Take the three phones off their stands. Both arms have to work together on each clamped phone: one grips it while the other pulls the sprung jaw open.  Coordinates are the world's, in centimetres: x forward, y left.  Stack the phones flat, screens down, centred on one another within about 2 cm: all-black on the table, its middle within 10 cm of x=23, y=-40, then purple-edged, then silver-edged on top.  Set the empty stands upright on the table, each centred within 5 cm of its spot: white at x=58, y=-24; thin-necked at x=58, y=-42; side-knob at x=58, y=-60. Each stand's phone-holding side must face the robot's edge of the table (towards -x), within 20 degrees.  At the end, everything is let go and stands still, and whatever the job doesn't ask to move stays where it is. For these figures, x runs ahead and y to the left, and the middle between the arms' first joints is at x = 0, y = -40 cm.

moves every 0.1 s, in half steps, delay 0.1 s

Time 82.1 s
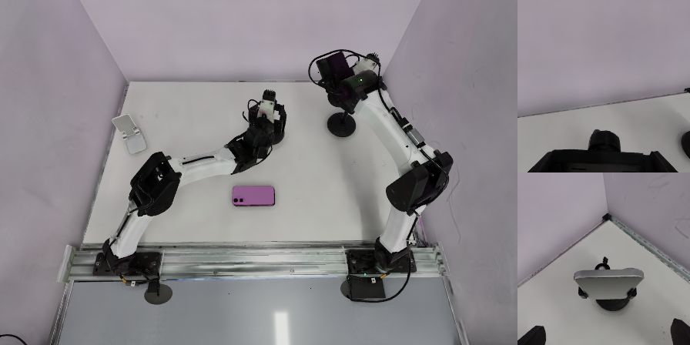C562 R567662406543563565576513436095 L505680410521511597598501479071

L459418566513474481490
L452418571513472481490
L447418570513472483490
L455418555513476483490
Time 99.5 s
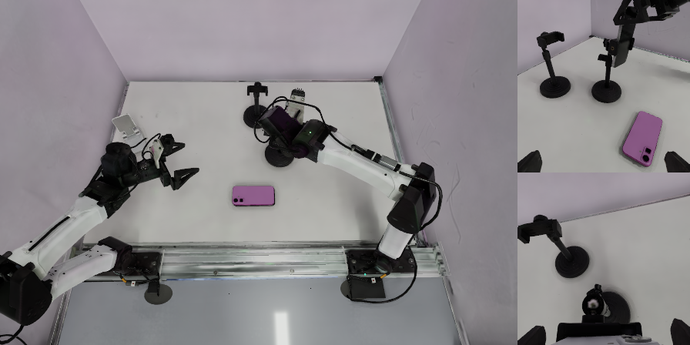C562 R519673383506561579598511484095 L447677357583529548551497414095

R489516497
R492510496
R495506497
R495504497
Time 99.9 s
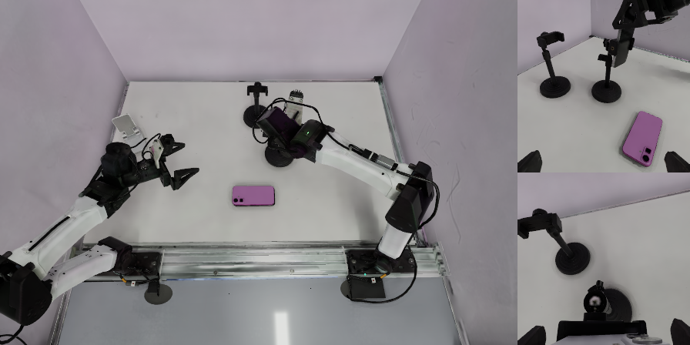C562 R518674383505562578598511484095 L447677357583529548551497414095

R497504497
R497504497
R497504497
R497504497
R497504497
R496496489 L508498504
R496488482 L515498506500496500500
R497474465 L534494514503490501500
R498456450 L552488523507484502500
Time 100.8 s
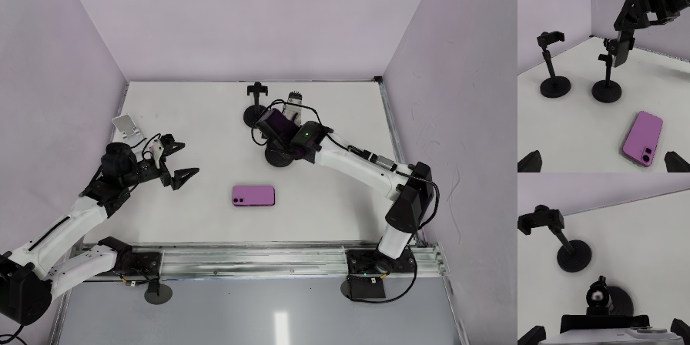C562 R517675381505564577598511485095 L448677357582529549552498414095

R503436444501500502500 L570482534511476501500
R509412444504500505500 L578468544515466499500
R517414463506502506500 L558454548517466494500
R534416487509494510460 L559442550521462493500
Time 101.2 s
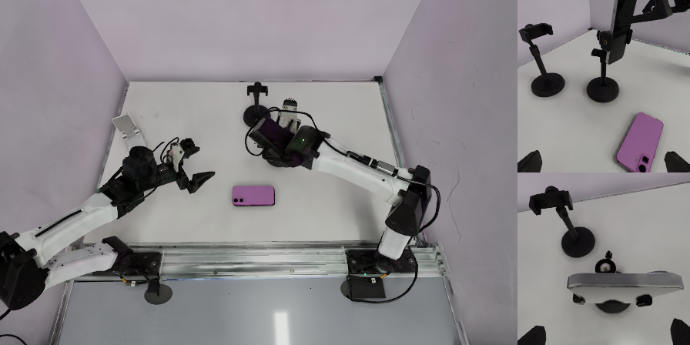C562 R514671372502566575599510489088 L461681357578533553556502417095

R542418507513486513460 L561440552522458491500
R540426512512484511472 L555446545520462491500
R539436529513476515500 L566448535520462489500
R531446544514466517500 L563448538522456489500
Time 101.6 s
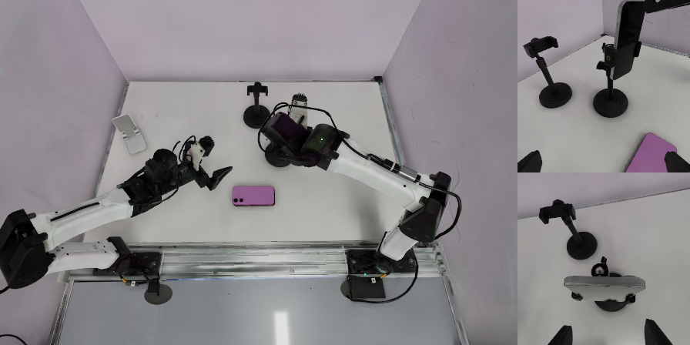C562 R519663372495564577599515493053 L470680360571531563564507424095

R523462543513466515500 L560444535521460487500
R520456548518462517500 L568446528523458486500
R511448547524456522500 L564446528522454484500
R507454542525456519500 L562446524522456484500
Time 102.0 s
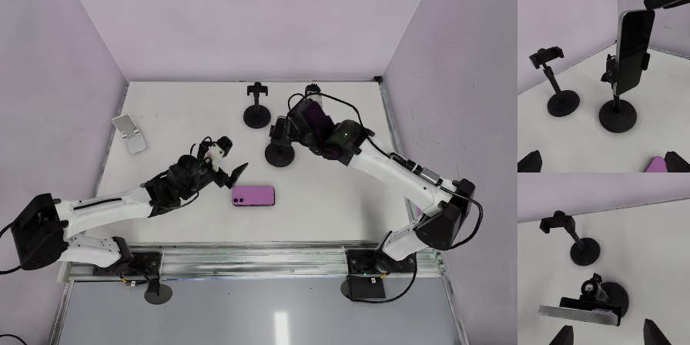C562 R527665380481562576598521508053 L483678362560525576575515435095

R515450546528456520500 L568450516522454482500
R511446545532454521500 L566454514522450482500
R511452541532458519500 L563456513522452482500
R512454538535456518500 L568462507522450482500
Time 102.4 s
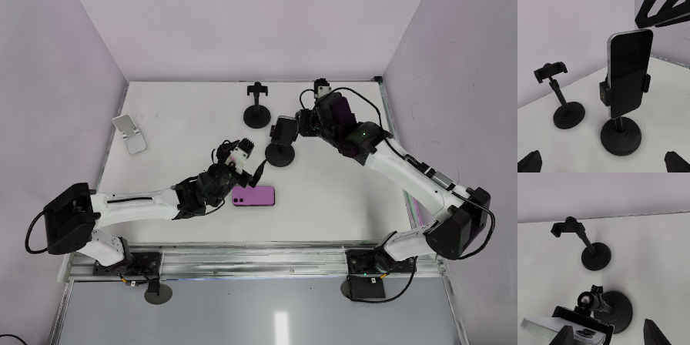C562 R532665386467557575594526521053 L495676362550518585583518447095

R511450532538454519500 L564466504522448482500
R509448527538456519500 L556464505520452483500
R517448526543454522500 L558470502518452486500
R516448524547448522500 L554476505517450488500
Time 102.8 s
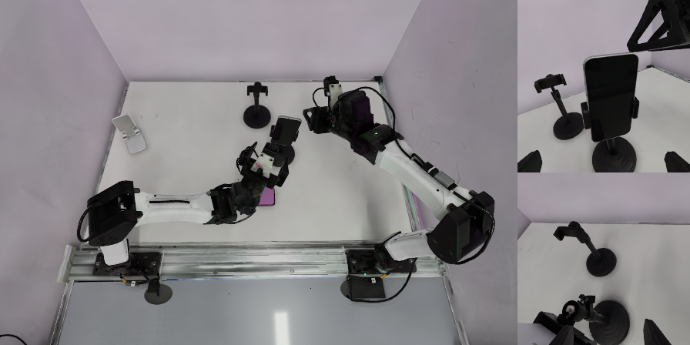C562 R538669391451548572587532538053 L508675362532507594593517467095

R520458517552444523500 L546476525515456489500
R523460511556442522500 L535486535512464492500
R510468497557438519500 L508490537508476498500
R500478487558436517500 L499484536505482496500
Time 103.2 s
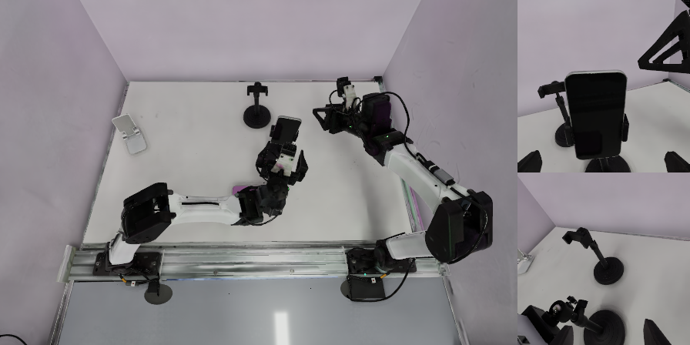C562 R544671394435534568576534556053 L516675365520501598597516480095

R494496475557434515500 L494484525503488497500
R493506466557436513500 L495486518501490497500
R494508456556436511500 L498494507502494499500
R495506451558438510500 L501496504500494500500
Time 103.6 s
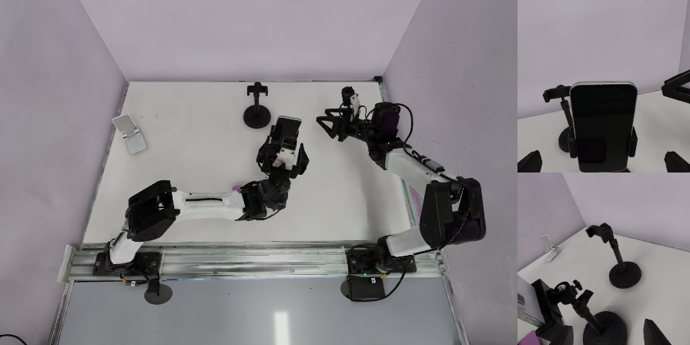C562 R545679392418520553557531576053 L514673368517500599597514483095

R494508443560438510500
R497514438559438508500
R492516437557442507500
R490510442554448505500
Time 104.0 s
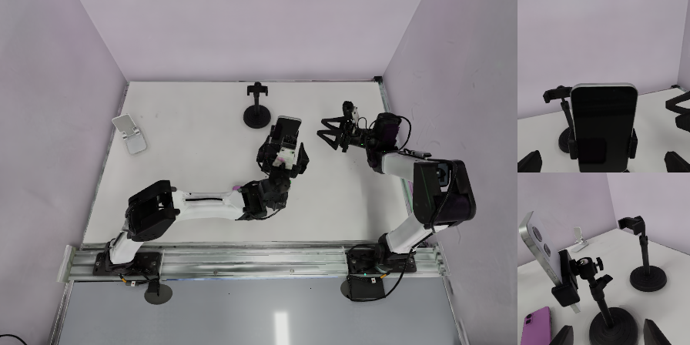C562 R545686385406508533534521592053 L515672368517500599598514483095

R491500453547460503500
R484492465539472502500 L498504501
R479486475532480500500 L498506501
R475490483525486500500
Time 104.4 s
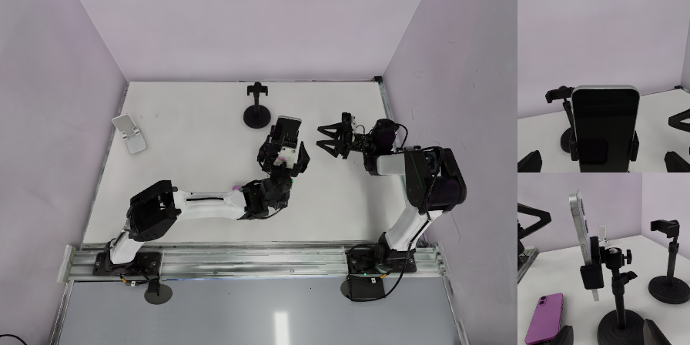C562 R543688381402502520520508598053 L514672369515500599598515485095

R475496489519488500500
R479498492517492501500
R487496498515494499500
R487490500515496499500
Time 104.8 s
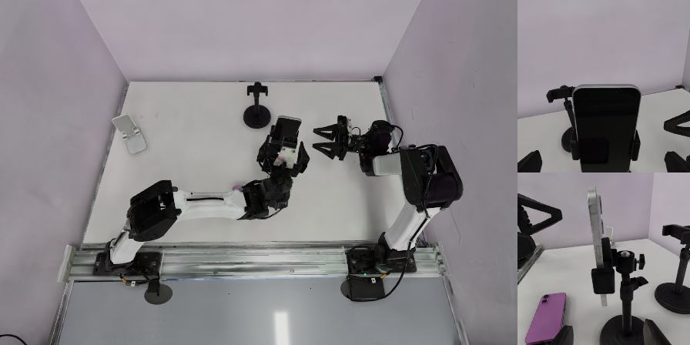C562 R539689379401502515515505599053 L514672369514500599598515486095

R486490502513496500500
R482490504513498500500
R487490504511498501500
R492488509513500500500
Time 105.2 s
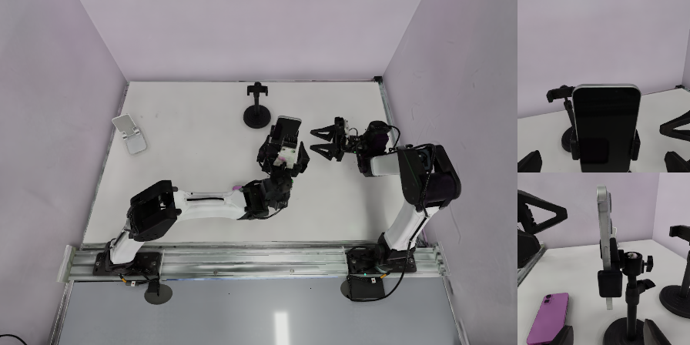C562 R537689378401502513513505599053 L514672369514500599598515486095

R499486511513502500500
R499486511511502501500
R499486511511502501500
R499486511511500501500
R499488511513500500500
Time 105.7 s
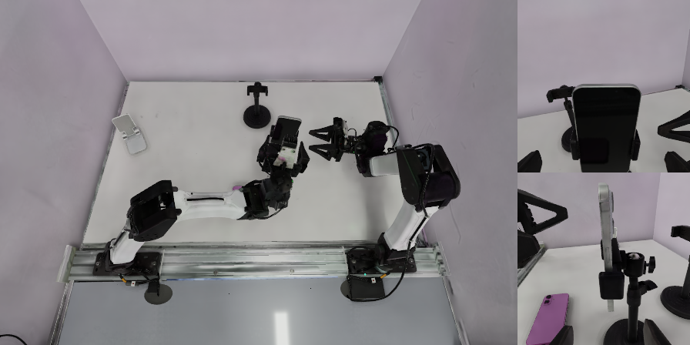C562 R537690378401502513513505599053 L514672369514500599598515486095

R499488511513500500500
R499486511513500500500
R499486511513500500500
R499486511513500500500
R499486511513500500500
R499486511513500500500
R501486510513500500500
R501486510511500501500
R501488508509500501500
R500490506506500500500
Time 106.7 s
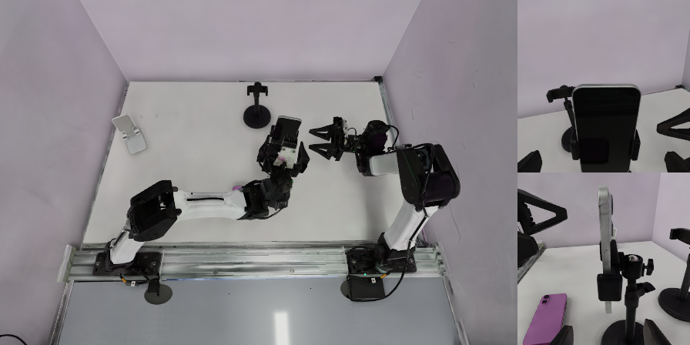C562 R537689378401501513513502599053 L514672369514500599598515486095

R499490504506500500500
R501490504
R501490504
R501490504
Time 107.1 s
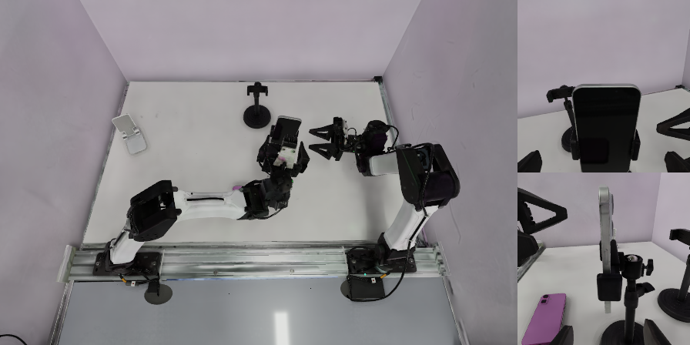C562 R537689379401501513513501599053 L514672369514500599598515486095

R501490504
R501490504
R499490504
R501492504
R501494502
hold
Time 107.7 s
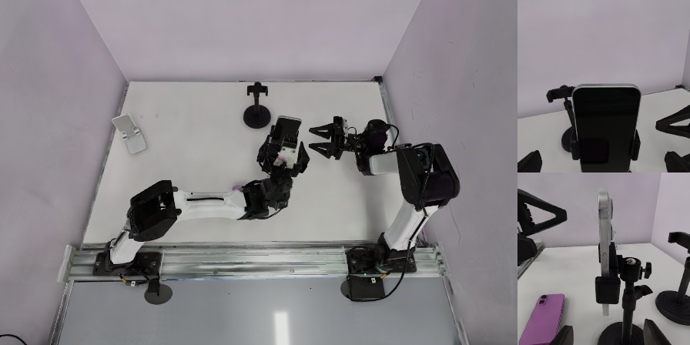C562 R537688379401501513513500599053 L514672369514500599598515486095

hold
L501500508
L503500516
L508496537502498499500
L514492556
L516484568503496497500
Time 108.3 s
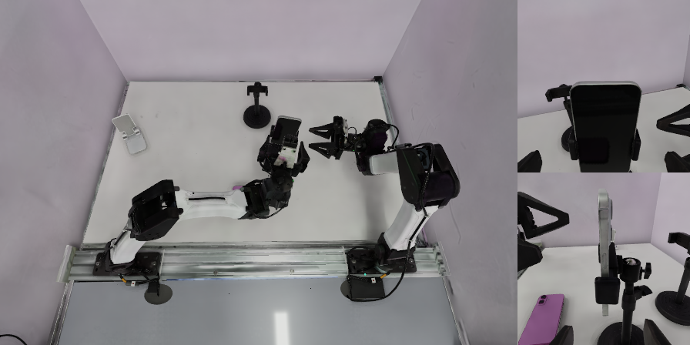C562 R537688379401501513513500599053 L515674372513500599598514487095

L515482566
L512484551
L514488537
L511490528
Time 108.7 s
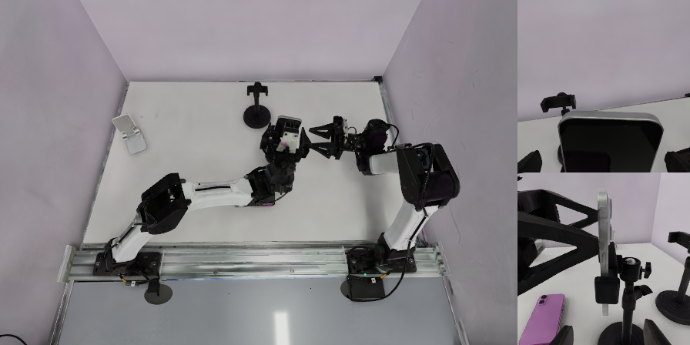C562 R537688379401501513513500599053 L516672382510499599599512490095

L512492523
L509492516
L508492512
R492496501 L505492509501502502460
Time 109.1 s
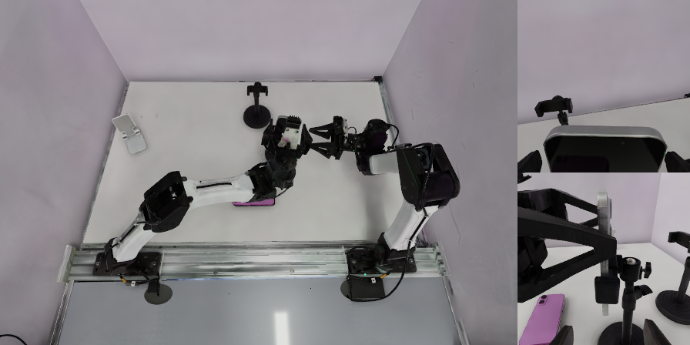C562 R537688379401501513513500599053 L517673384512499599598513489095

R482496504 L506490506501502502460
R464498506503498501500 L505490503501502502460
R448500509 L503490503501502502460
R446504509 L503490503501502502460
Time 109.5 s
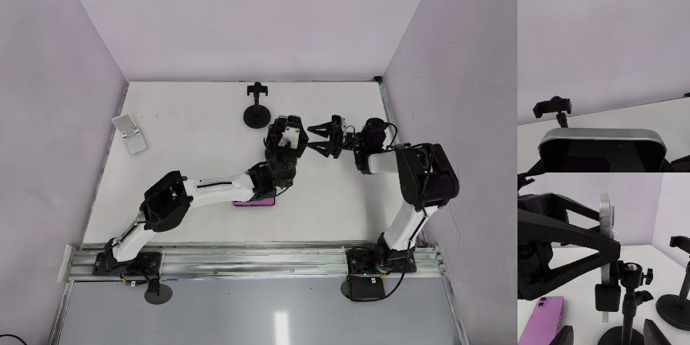C562 R533686379401500511511497599053 L517673384512499599598513488071

R452512514 L503490503501500502460
R465522516494504500500 L503490503
R471526516492506501500 L503490503
R480526515491504499500 L501490504
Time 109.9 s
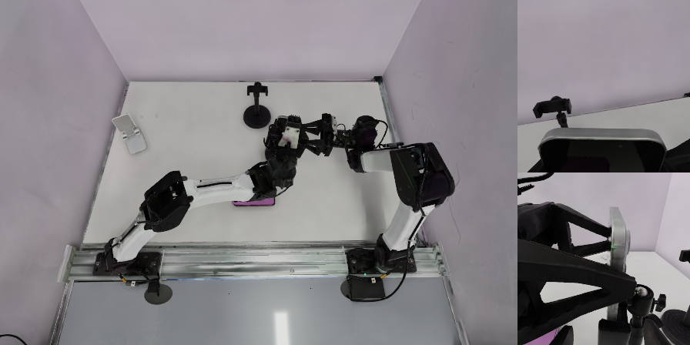C562 R526685380401500510510495599053 L517673384512499599598513488071

R485524511494504500500 L503490503
R491520511494504500460 L501490504
R492524509494504500460 L501490504
R494524506494502500461 L501490502
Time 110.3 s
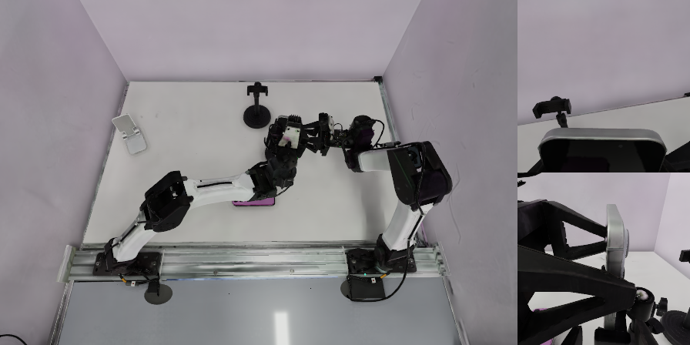C562 R525685381401499513513495599025 L518673384512499599598514488071

R494524500493500498476 L501490504
R494524500494500500476 L501490504
R494524500493500498476 L501490504
R499526503491500499490 L485490511501494504490
R506528504491502499490 L468490519502486506490
R512530504491502499490 L457488523500480506490
R519532506489502499490 L449488525501476508490
R518532503489502499490 L445488526501474508490
R525534505489502499490 L438488529501470510490
R531536505489504497490 L434488530499468511490
R535536505489504497490 L428486532499466511490
R541538503489504497490 L426486533500464513490
R546538504489504497490 L423486534500462513490
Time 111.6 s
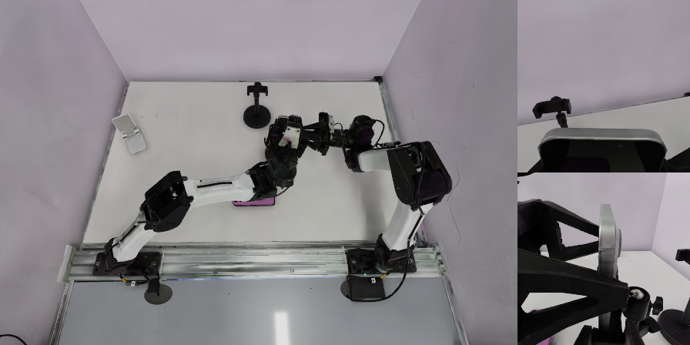C562 R526685381401499512512496599025 L518673384512499599598514488071

R547538503489506497490 L421486534500462513490
R545538502489506497490 L421486534500462513490
R541538503489506499490 L421486534500462513490
R537538503489506499490 L421486534500462513490
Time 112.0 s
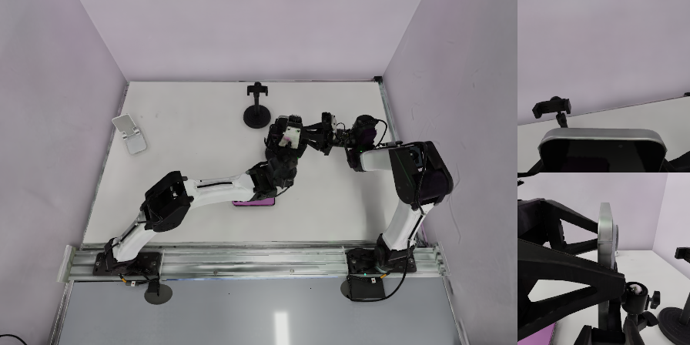C562 R528685381401500512512496599025 L518673384512499599598514488071

R535536503489508499490 L421486534500462513490
R533536504489508499490 L421486534500462513490
R533536504489508499490 L421486534500462513490
R533536504489506499490 L421486534500462513490
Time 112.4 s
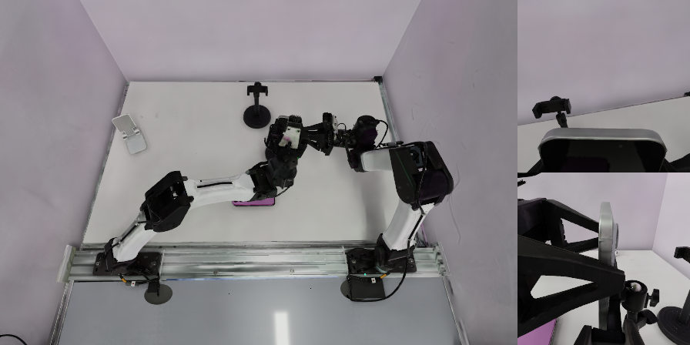C562 R528685381401499512512495599025 L518673384512499599598514488071

R531536505489506499490 L421486534500462513490
R531536505489506497490 L421486534500462513490
R531536505489506497490 L421486534500462513490
R533536504489506497490 L421486534498476513490
R533536504489506497490 L423486534498490513490
R533536504489506497490 L423488534496502514490
R531536505489508499490 L423486536496512514490
R531536505489508499490 L424486538496514512490
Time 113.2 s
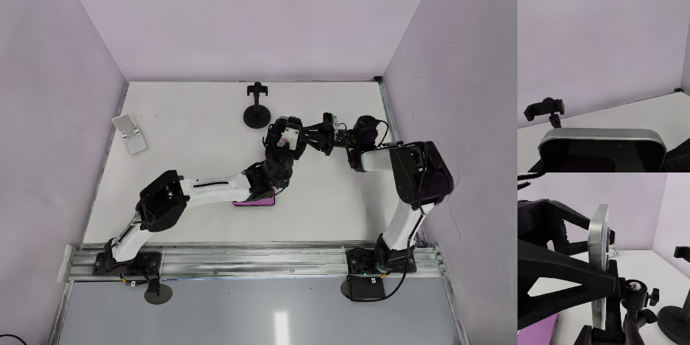C562 R529685381401499512512496599025 L518674383528502596595517472071

R531536505489508499490 L423484540494516508490
R531534505489506499490 L423484542494516506490
R531534505489506499490 L423482542496516506490
R516534505489506497490 L424482544496508506490
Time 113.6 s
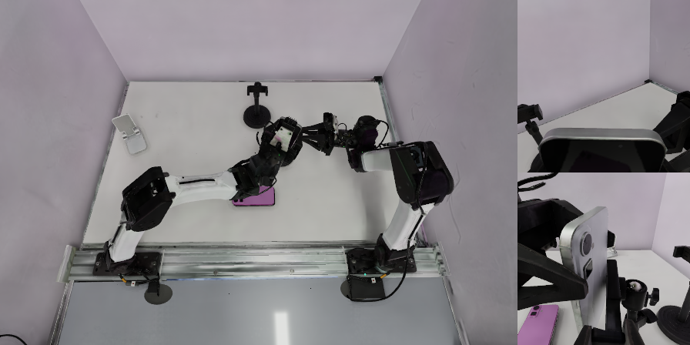C562 R529685381401499512512496599025 L519674382549506587585516451071

R502532506489506497490 L423482546497498505490
R489536506491504497490 L428482545499488504490
R478538505491504497490 L431482541501484502490
R476536504491500499490 L447482530500486500490
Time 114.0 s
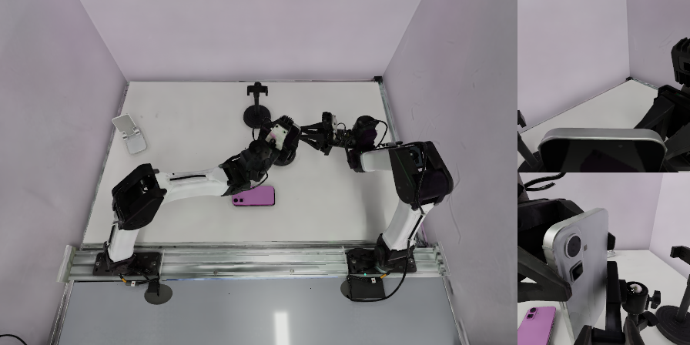C562 R527685382401499515515496599025 L519674382556508582581516443071

R479536499491498499490 L460482519499492498490
R482536495493496498490 L471482509499498496490
R485534492493496498490 L484482501498502494490
R485534492493494498490 L493482492498504492490
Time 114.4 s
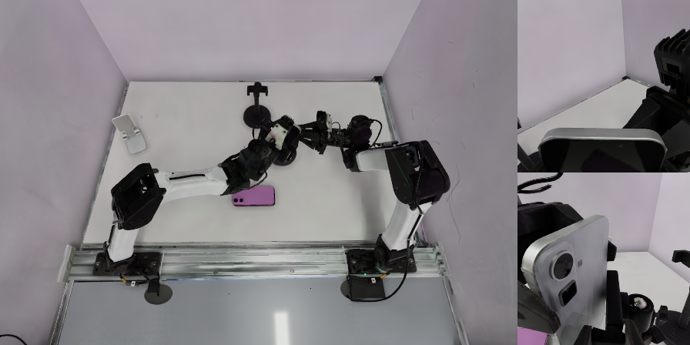C562 R524684383401499515515496599025 L519675382558509581579516441071

R485532492495494497490 L503478482499506492490
R487532492495494497490 L505474475501504489490
R487532494495494497490 L507470470502502487490
R487532494495496497490 L500468462502502487490
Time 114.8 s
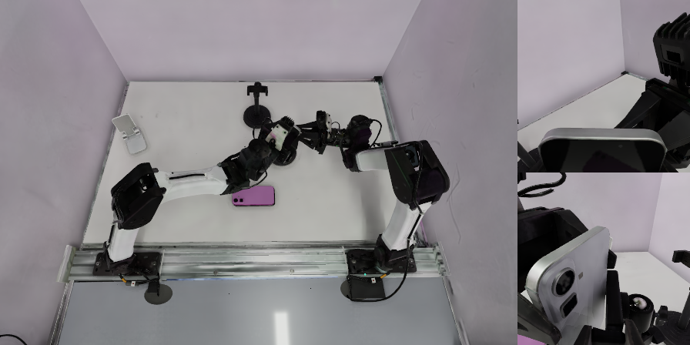C562 R524684383401499515515496599025 L520677381559511580578517440071

R487532494495496497490 L496468449502502487490
R487502494509496501490 L491466454502500487490
R489472493523496505490 L488450468505498482490
R489468493525496505490 L484428484507496477490
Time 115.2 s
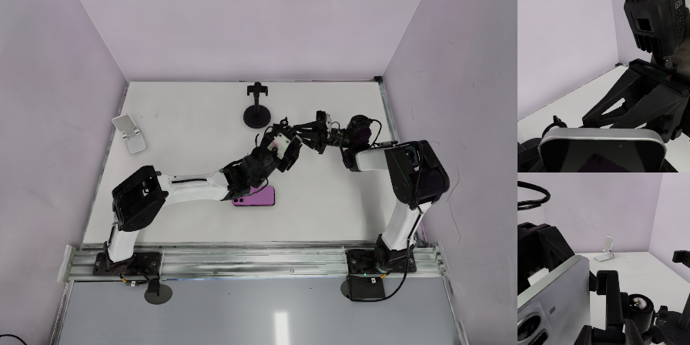C562 R524684382401499515515496599025 L521683376561516578576519437071

R489462493525496505490 L482420491507494477490
R492454494525496505490 L482420491507496477490
R493448498523496505490 L484420490506496475490
R494442500523498505490 L484420490506496475490
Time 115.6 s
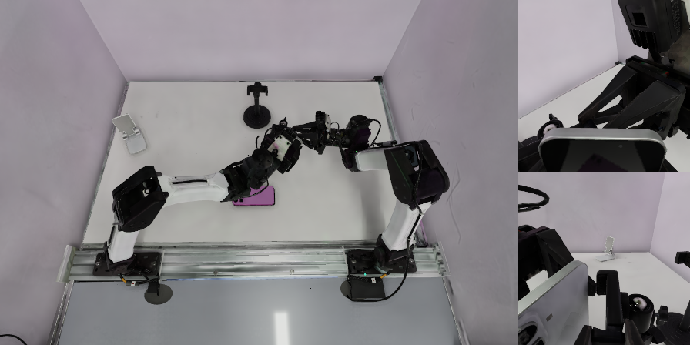C562 R523684382401499514514496599025 L521683376560516578576519438071

R500436513523498505490 L484420490506496475490
R506432525523498505490 L484420490507496477490
R517430545525498505490 L477420482507496477490
R526432561527500506490 L470420474507496477490
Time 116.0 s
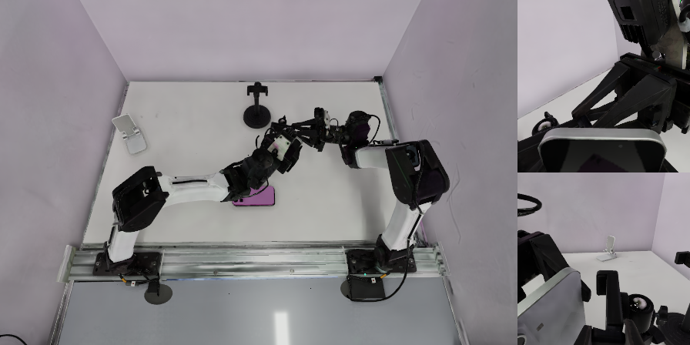C562 R523680386401499512512496599025 L520683376560517578576519438071

R538442578525502505490 L457418453507496477490
R543460587520502504490 L450410436508496474490
R533478567515500501490 L455404441510498472490
R531482563513498500490 L462402456510504465490
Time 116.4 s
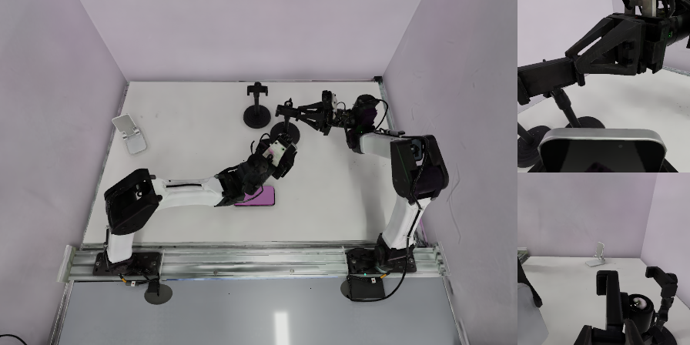C562 R529676399401498515515492599025 L515683369560518578575521437071

R533480563511498501490 L466410473509508463490
R530476560515498501490 L469422483508510466490
R538478570515500501490 L482428495505522465490
R543480574515500501490 L489424510506530460490
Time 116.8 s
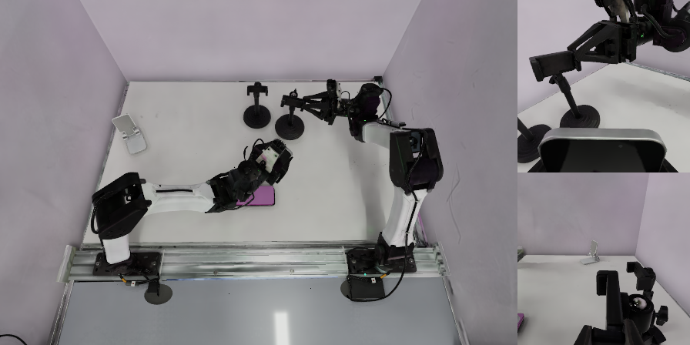C562 R533676407401499514514493599025 L513683366564516575573518434071

R536482564513498500490 L490420516505530458490
R541484567513500500490 L494422519505536456490
R545486565511500501490 L503428516507544456490
R535486556513500500490 L507434508506542460490
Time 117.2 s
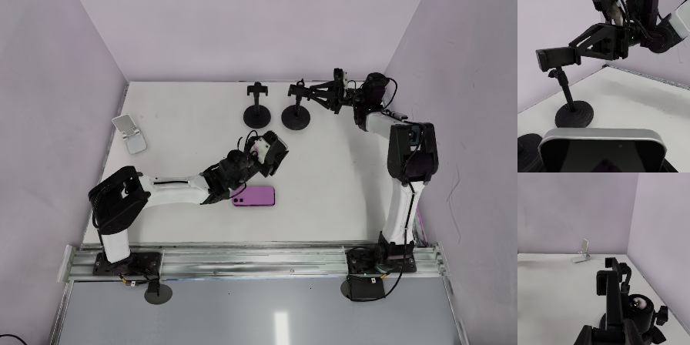C562 R540676419401499514514492599025 L511680374576509565564509424071

R534500552513500500490 L509450510507548462490
R531514544511500501490 L511464513505552465490
R518520530513498500490 L508464518507558462490
R511526520513500500490 L507452521508562460490
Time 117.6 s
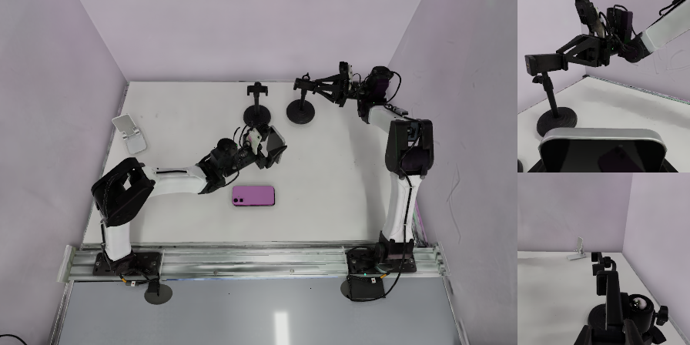C562 R544680425401499514514494599025 L511687380587506549549500413071

R506518506515500499490 L504430513512558458490
R503506503519500500490 L506414500514554460490
R503508501515500501490 L505412484516544465490
R503518503511500501490 L505418477515534470490
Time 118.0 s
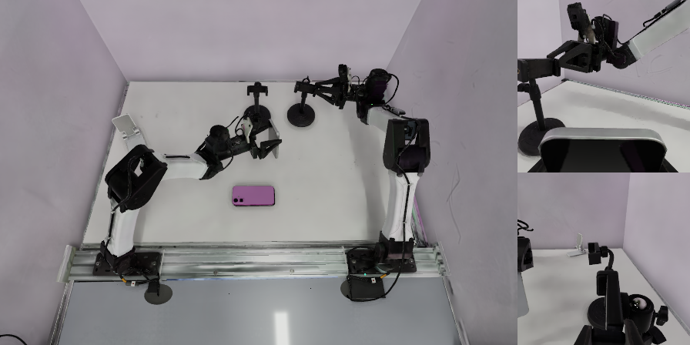C562 R544684425401500514514496599025 L511686386595496531531495405071

R503530503504500501490 L506428473515524476490
R503536501500500500490 L503434478512516479490
R503546501496500499490 L501438485511510482490
R503560501490500501490 L501438489511506482490
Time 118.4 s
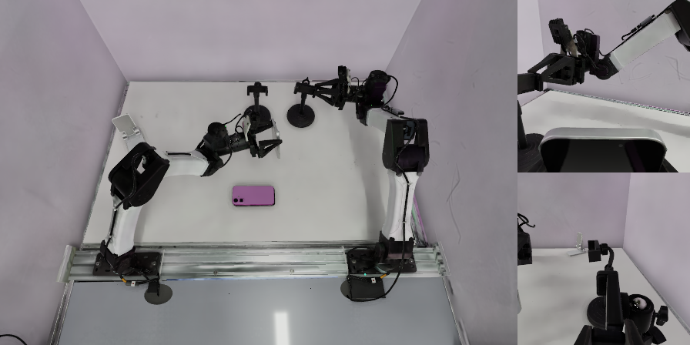C562 R544684426401499514514496599025 L512685384597494524523495403071

R503558501492500501529 L499440492511504484490
R503558501492500501529 L499442492511502484490
R503558501489500499527 L499444492511502484490
R500552500489500499500 L499444492511502484490
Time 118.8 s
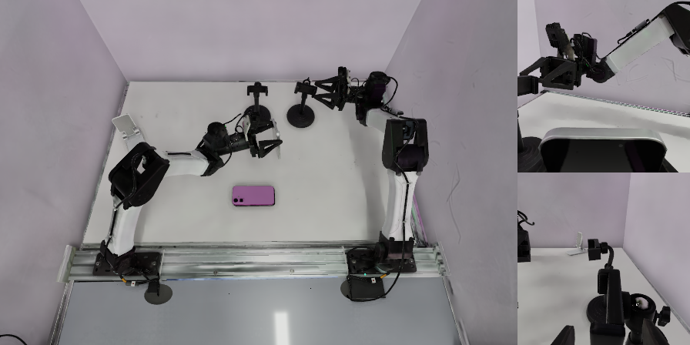C562 R545686426401499514514496599052 L512684384597493523523495403071

R500546500492500501500 L498444494511502484490
R502546499489500499500 L498446494510502484490
R502546499489500499500 L498448494510502484490
R522546497489500499500 L500446494510502484490
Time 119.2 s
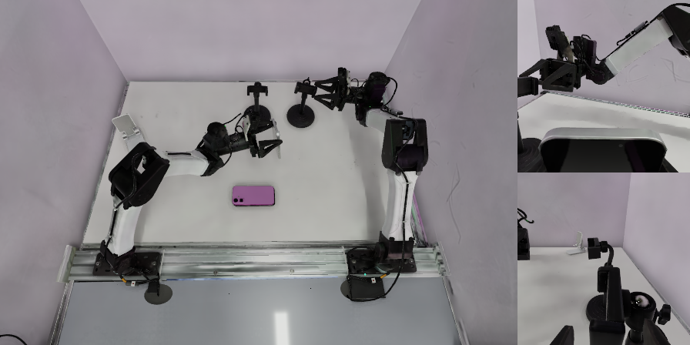C562 R545686426401499514514494599052 L512684384597492523522495403071

R544546494487500500500 L498446494510502486490
R565550487487500500500 L498446494510502486490
R576552481487500500500 L498446494510502486490
R548562467484498497540 L498446494510500486490
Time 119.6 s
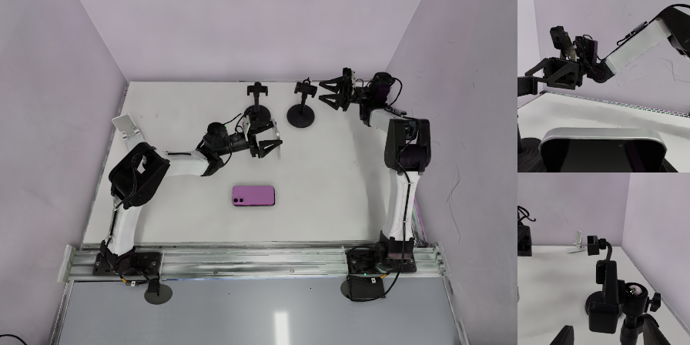C562 R554688425401500515515494599059 L512684383597492522522495403071

R513564456484494497540 L498446494510500486490
R479562442484488495529 L498448494510500486490
R461546433489486493500 L498450494510500486490
R450532424493484492500 L498450494510502486490
